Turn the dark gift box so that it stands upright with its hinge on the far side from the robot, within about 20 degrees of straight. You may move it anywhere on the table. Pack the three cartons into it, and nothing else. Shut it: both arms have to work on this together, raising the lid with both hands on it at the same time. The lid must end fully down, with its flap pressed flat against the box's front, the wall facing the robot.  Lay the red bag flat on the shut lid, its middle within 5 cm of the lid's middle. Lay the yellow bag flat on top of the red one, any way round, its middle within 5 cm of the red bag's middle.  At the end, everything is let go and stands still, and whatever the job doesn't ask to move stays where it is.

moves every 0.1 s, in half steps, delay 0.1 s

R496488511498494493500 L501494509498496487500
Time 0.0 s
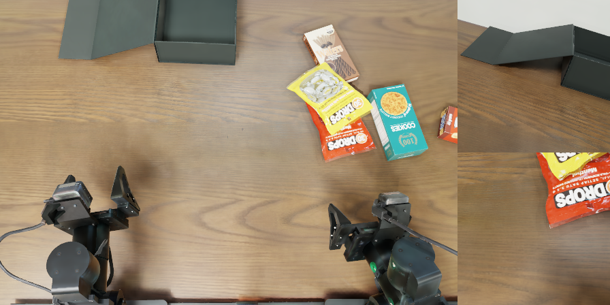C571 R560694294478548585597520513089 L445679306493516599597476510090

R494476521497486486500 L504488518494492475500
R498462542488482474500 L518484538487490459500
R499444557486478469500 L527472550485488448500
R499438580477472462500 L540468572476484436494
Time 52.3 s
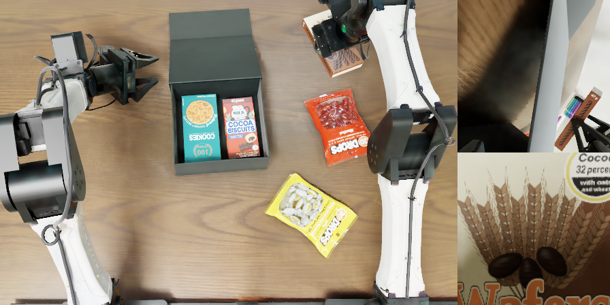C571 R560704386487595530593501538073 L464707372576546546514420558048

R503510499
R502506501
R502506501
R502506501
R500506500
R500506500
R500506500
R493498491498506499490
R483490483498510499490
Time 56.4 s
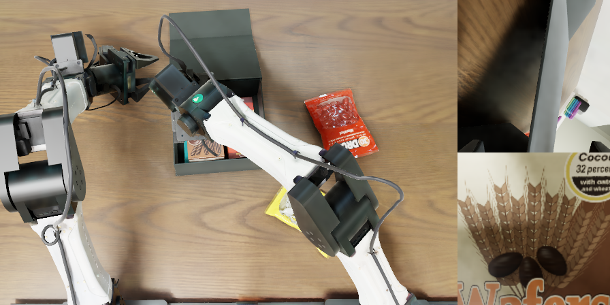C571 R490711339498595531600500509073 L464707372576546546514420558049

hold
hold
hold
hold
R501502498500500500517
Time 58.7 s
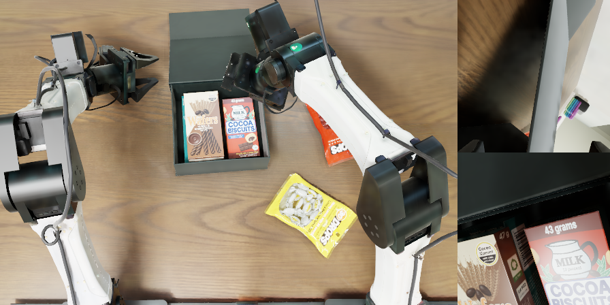C571 R515694355458587526583549472078 L464707372576546546514420558049

R578488532469536591494
R563504531472532583490
R551514529474528578493
R525534532476520566490
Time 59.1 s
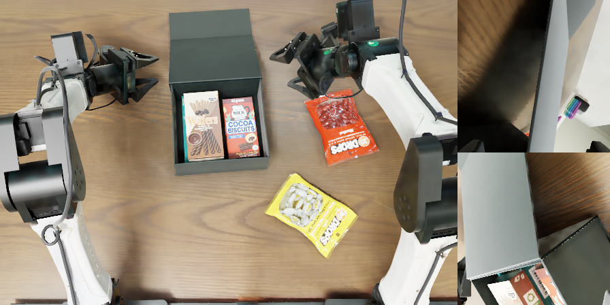C571 R533694367433565535547574453066 L464707372576546546514420558049

R504552531477516558493
R463558525483506543490
R438558520484498533493
R440546508486496521494
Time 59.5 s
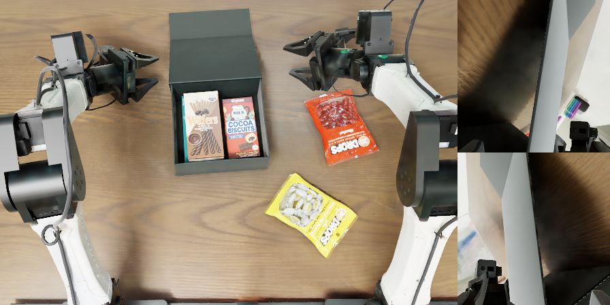C571 R533704376422549539526582448053 L464707372576546546514420558049

R448532503489496513500
R467502503495498509500
R479488505500498506500
R482486504501496504500
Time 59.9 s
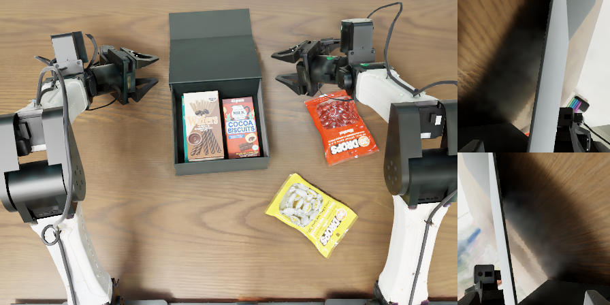C571 R528710376420549536523579444050 L464707372576546546514420558049

R482486502502496505500
R482488502502496505500
R483490500501496504500
R484492498
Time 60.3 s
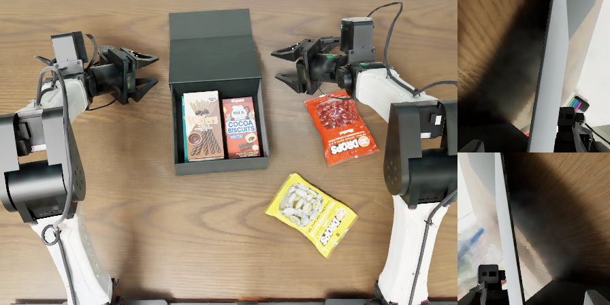C571 R528709376420547537522580444050 L464707372576546546514420558049

R490494498
R496498499
hold
hold
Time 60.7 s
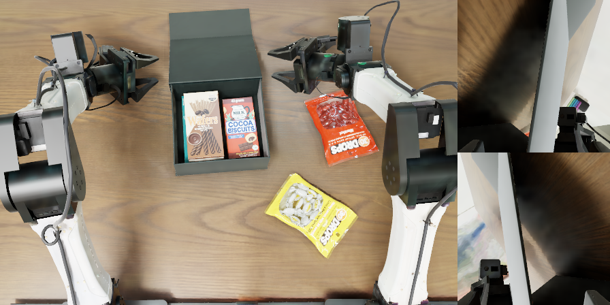C571 R526708376419546535522580445050 L464707372576546546514420558049

hold
R491506507 L511508510499498502500
R482512515 L523516523501496503500
R468518518501500498500 L539526529
R461520520503500497500 L547538528497498501500
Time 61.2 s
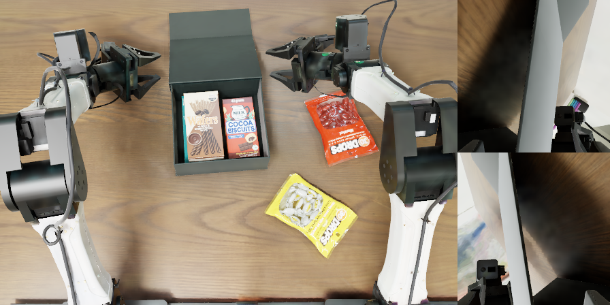C571 R524709377418546534522580444050 L468706375576544548515417554049

R458518521505502498500 L542544524496498501500
R462518523505502498500 L533536520497498501500
R472514518 L515524516
R481512517503504497500 L504518512
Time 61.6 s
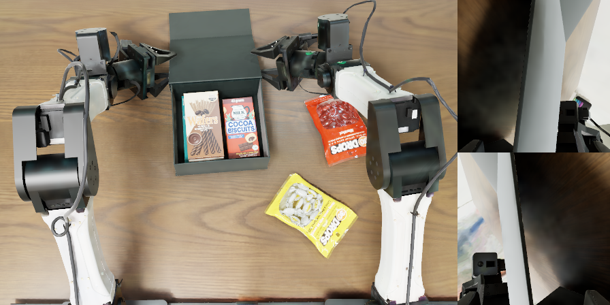C571 R516712379417545533522581447050 L474710377576544547515417554049

R493506514503504497500 L498516510497498501461
R502502513503506497500 L499516508497498501461
R505502510503506497500 L499516508497498501481
R505502508503506497500 L499506508
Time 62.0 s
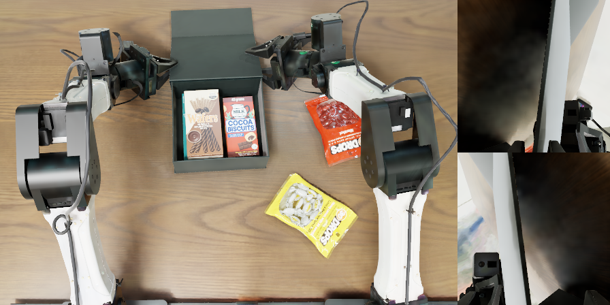C571 R514712380416544533522582447050 L474712377575546547515418556010

R506504506502504494500 L500502506
R507506505502504494500 L500500506
R505506504 L501500504
R503504503501502496460
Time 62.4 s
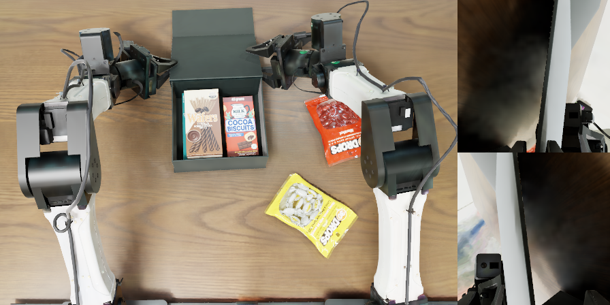C571 R515712381418545535522582447050 L474712378575546547515418555009

R502502501501502498460
R500500500500500500480
hold
hold
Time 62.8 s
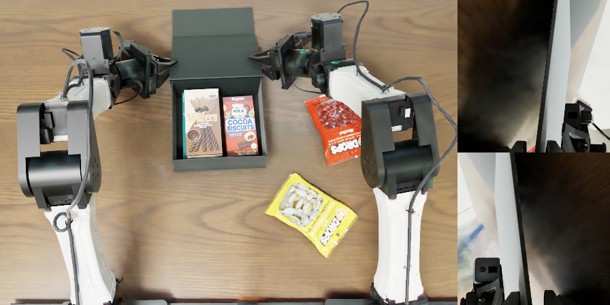C571 R515713381418545536522582447011 L474712378575546547515418555009

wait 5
R508504496508498501500 L511494506509512499500
R514508497515496501500 L521488514518522496500
R513500494529486502500 L513486505533528497500
R510490491538476505500 L503484492547530500500
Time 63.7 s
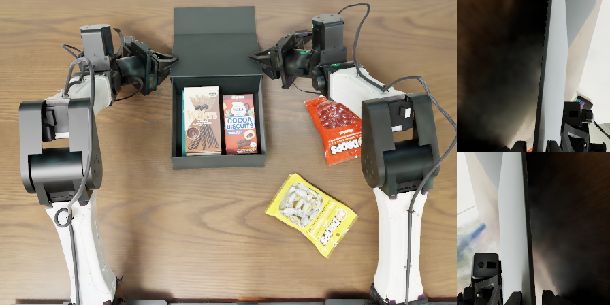C571 R515712382418542538523586455009 L475712381579542546517415549009

R505478491556470503500 L500472489563532503500
R506472489565466502500 L499466485570534506500
R506460483571466498500 L497456478573534509500
R505452481572464494500 L497448473576534513500
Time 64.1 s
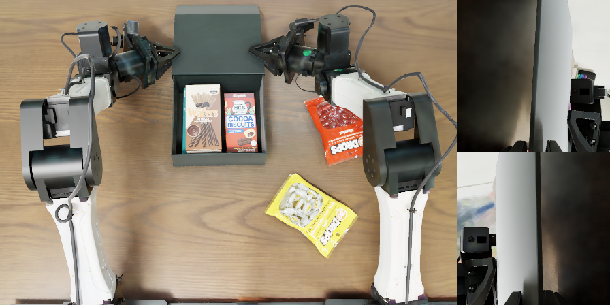C571 R515705384411525539526596496011 L476705382585526546526404508009

R505444474577466492500 L498438470579534516500
R504434472584466492500 L498428465585534518500
R506436466589468489500 L497428461593532521500
R507438462592470486500 L496430458596530522500
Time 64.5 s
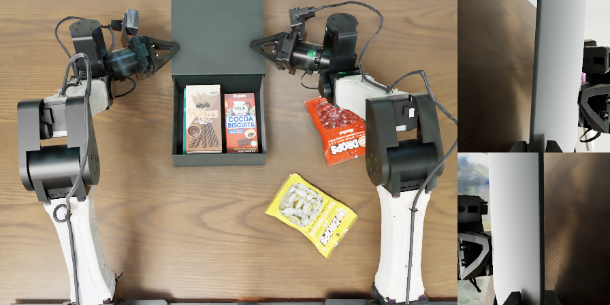C571 R515699382407515534527590534011 L476700381589517543531410471009

R509440458594472481500 L497430454599528527500
R507442458597474478500 L498432453601526532500
R506448453597476473500 L497438448599524538500
R507454451596478471500 L499442444598524540500
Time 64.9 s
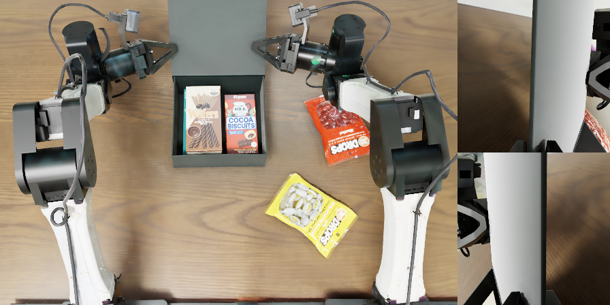C571 R516693377405511528528564571011 L476694377592512538536435433009

R508458450594478468500 L500446441600524542500
R510462448596478469500 L499450438604524542500
R510464448597478471500 L500454434603526539500
R508468448594478474500 L503458433598528535500
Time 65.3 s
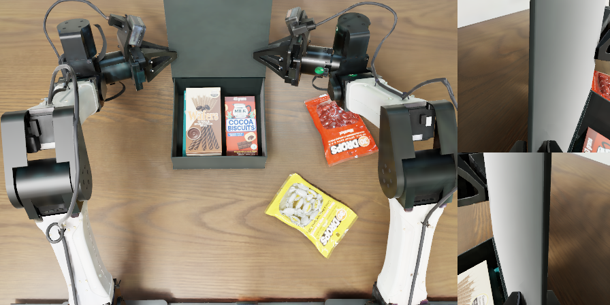C571 R516690370404515522525526593010 L476691370592517535538473411009

R508472450595480479500 L503466433597528531500
R509472450595480483500 L503472433599528527500
R509474450595480485500 L501484432594524523500
R508474448591478488500 L498494434593522521500
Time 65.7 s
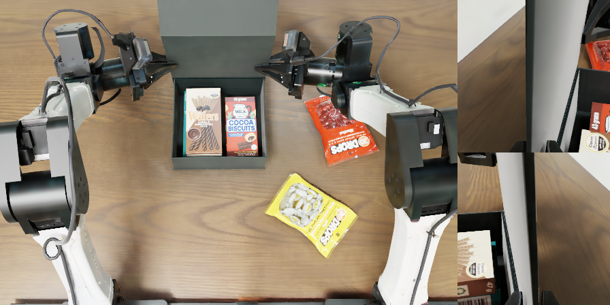C571 R516691363403517520517483597009 L477688362594516529526519405009

R508476450591478490506 L497502437589520519506
R508482450588480491506 L495502443589518519506
R509500452584482492506 L496506447585516518506
R510514455577484492500 L495508449581514516500
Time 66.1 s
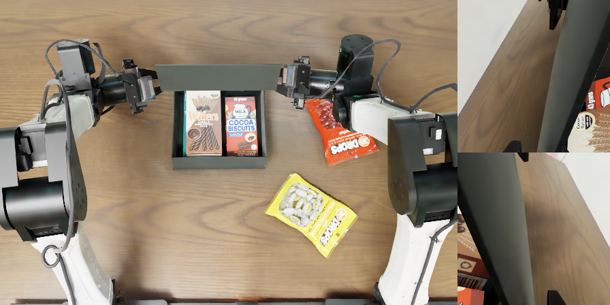C571 R517693356402514517506443582016 L478691355596514526514556418015

R509524457575486493500 L494524451576512513500
R507532458572486494500 L496538452574510512500
R505538462561490494500 L495540456563508508500
R506546466553492496500 L494544457550508508500
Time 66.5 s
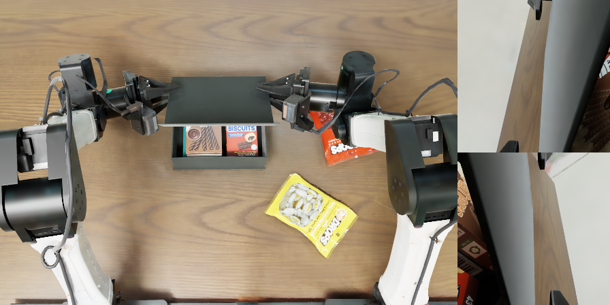C571 R517695351402511516499414552017 L478695351596511526504586450017

R507542475536494496500 L495542462531506503500
R507536481520496497500 L494534470523502502500
R519516494513506498500 L481528476508494501500
R533506501507514498500 L468528482494486500500
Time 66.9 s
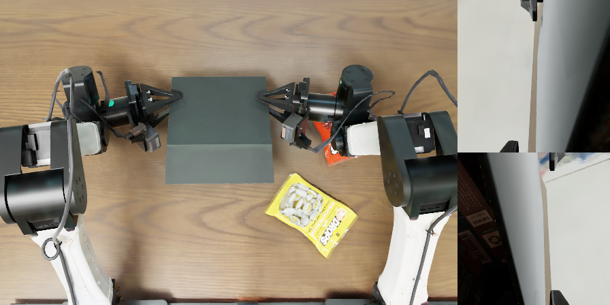C571 R517699349402509517497406534017 L478699349596508526501595468017

R545502505501522498500 L454524486487478500500
R557496514499528497500 L446524491482474498500
R563486514498532499500 L441504492485468499500
R565476513500536500500 L436482494494466500500
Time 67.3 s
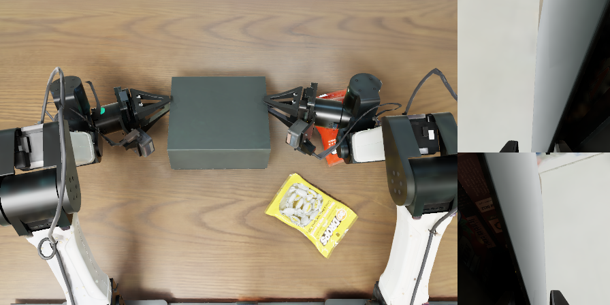C571 R523701349404510525499405533017 L471700349593508536504595469017

R552470510500530500500 L450476492496470499500
R536464511499524502500 L466474494498478499500
R522468510499516502500 L482488491492486497500
R517476506497512501500 L489496490490490498500
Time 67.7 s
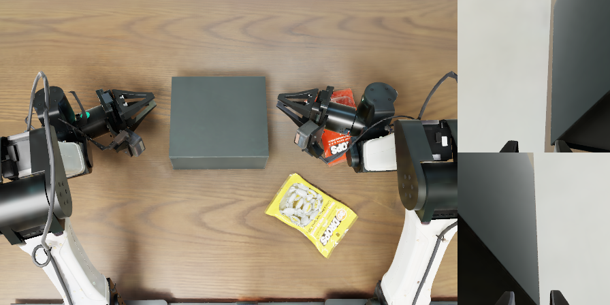C571 R528699350407510535502405532017 L465697349589508545506596472017

R515480505497508501500 L491498488492492499500
R514480503499508502500 L491498488494492500500
R513480505499508502500 L491498488496492501500
R513480505499506502500 L491498488496492501500
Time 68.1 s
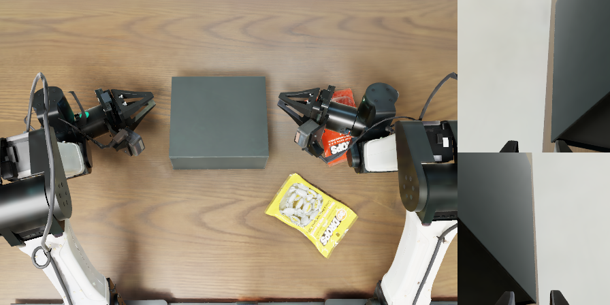C571 R529699350407510536503405533017 L465696349588508546507595470017

R509482503 L494498494496494499500
R506490502 L497500497
L499502497
hold
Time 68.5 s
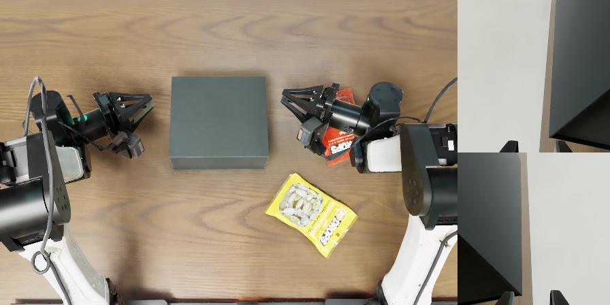C571 R530696351408509538504405532017 L464696348587509548508594468017

hold
hold
hold
hold
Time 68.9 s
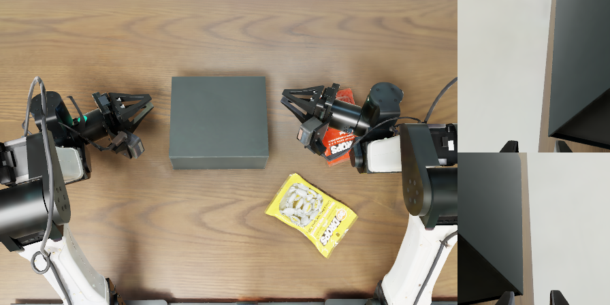C571 R530697351408509538504406532017 L464696348587509549508595469017

R512502507487516500513 L493504495490490498500
R525504513476530502513 L484506490477480498500
R538502512461546503533 L477506477460468494500
R547500511452556504528 L472504466451462493500
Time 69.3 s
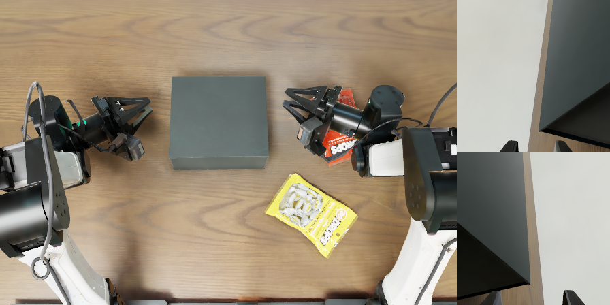C571 R533698350413514547508410543044 L462697345583513554513590458017

R550498503446564504540 L473510450438454488500
R551496501441568504533 L475516440430450488500
R554492503440572506518 L484524433422446487496
R555486507442574507500 L488526432422446487500
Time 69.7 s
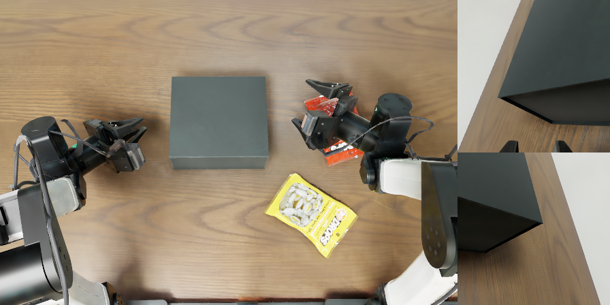C571 R542698348432534565527429565089 L460699333570532564532566432016

R552478508442574507500 L493534430419442488495
R553472513444574508500 L498542429417438489500
R552462521450574508500 L509548427418436492500
R550460520453574506500 L513552428420432492500
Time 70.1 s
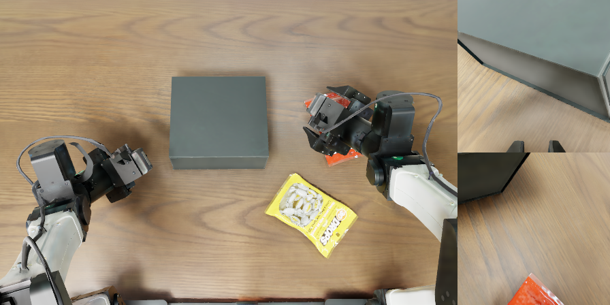C571 R550698345457560567554458573089 L461703318554557561556530423011

R549482511445574506500 L524554434429432498500
R548498509441574504500 L533554444438434501500
R548496513443574505500 L554548468452444504495
R550500514443574505500 L567542490462452505495
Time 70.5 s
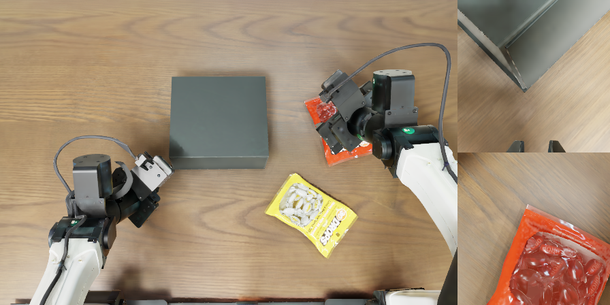C571 R558697342479583552579483558089 L471710308541576551574506433007

R547504512446568504500 L581538512475466506493
R543506516451562501500 L592524533488478504500
R531532520464546500500 L569506557497484501500
R519558524472532501500 L540502565499488502500
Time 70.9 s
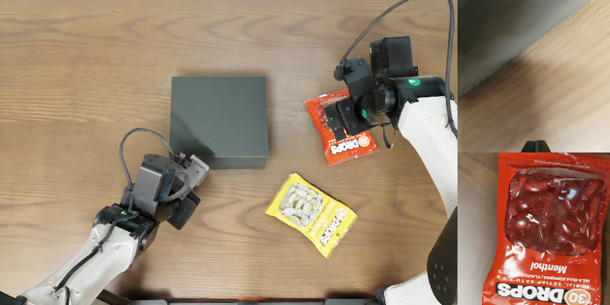C571 R564697341491596528594499534089 L486716309535582544579499438000

R507562517483518500500 L516498563499490502500
R500554519494510500500 L508498556
R498530518 L502496547
R498526506 L500496540
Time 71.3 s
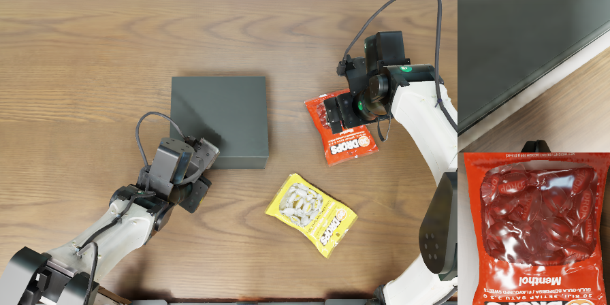C571 R565703344493596525597500526089 L486717316532583545582499443000

R499528497492498499500 L504496529
R498526499494498500500 L507496522
R496524501494498500500 L509496516
R496524501494498500500 L509496516
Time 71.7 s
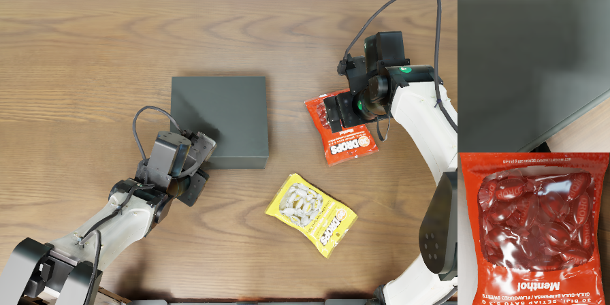C571 R565704343493597524597500525089 L486717318531583546583499444000

R497520501 L509496516
R499508502 L508496513
R499500504 L506494513
R499498504 L503492510
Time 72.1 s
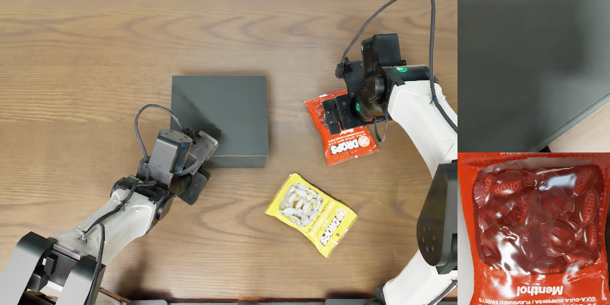C571 R565707343493597522597501525089 L486717319532584545582500442000

R499498504 L502494507
R499498504 L502494505
L501496504
L501496503
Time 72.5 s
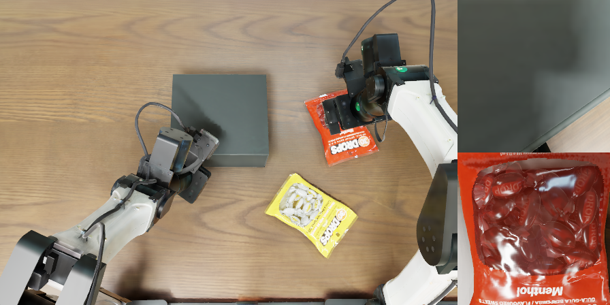C571 R565707343493597522597501525089 L487717320532583545581500442000

R499498504
R499496504
R499496504
R499496502
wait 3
R503516499 L495498477
R505534498498500499500 L489498454499500502500
R508558490 L480490425499506502500
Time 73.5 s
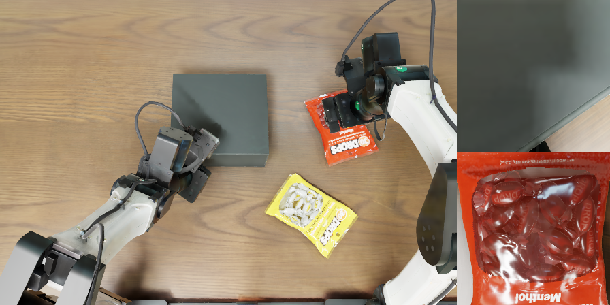C571 R565707346493596526597500526089 L487714320533581548581501442000

R506582477489500500500 L471496398495512502500
R506582477487500500500 L449492399492516504514
R505574481489502500500 L431480415495518502508
R502554488494500500500 L408458443497512501519
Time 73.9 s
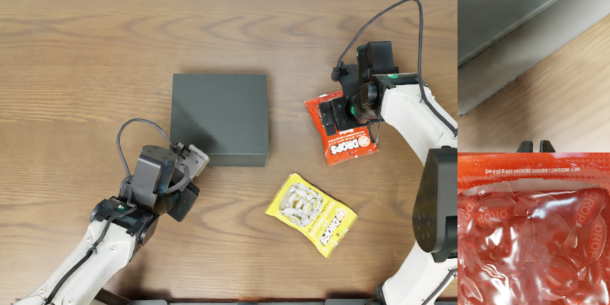C571 R565717347493597525597500526089 L478707308533581548580502441010

R501544485494500500500 L398444459502510501514
R500532481494500500500 L409446469501508498520
R502530477492500499500 L426446480503510497513
R501528473490500498500 L453472477499510497511
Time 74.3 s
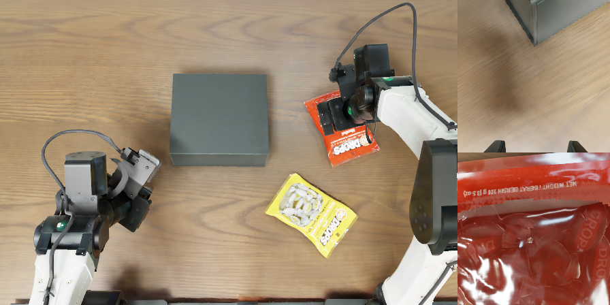C571 R565719348493596526597500526089 L458698304529582548584501446034

R501528473490500498500 L471488479499510497505
R503526474489502500460 L493498483499510497500
R503526474489502500460 L505504485498510495500
R501526473489500500460 L512506485496510494500
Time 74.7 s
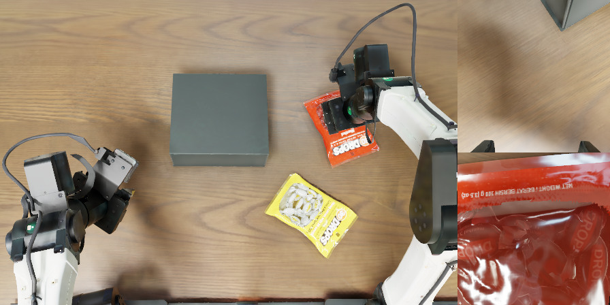C571 R565719348492596527596500527051 L453695303529582549584503445039

R503524474490502498460 L512508485496506494500
R504522476491502497460 L512508485495506496500
R504522476491502497460 L512510485493504495500
R506522477491502497460 L511510487495504496500
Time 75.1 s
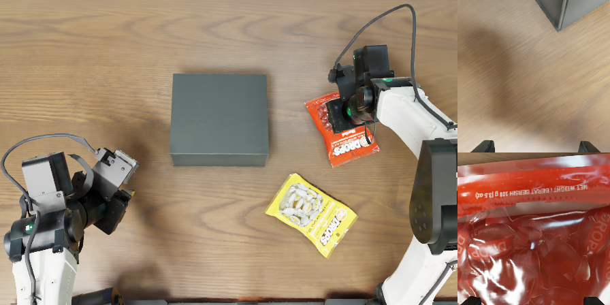C571 R565720348492596526596501527045 L454695302531582548583502444039

R507492488494504498490 L507508492
R507460498499504497490 L505508493
R498428499 L505508493
R489398507505502498490 L502508494
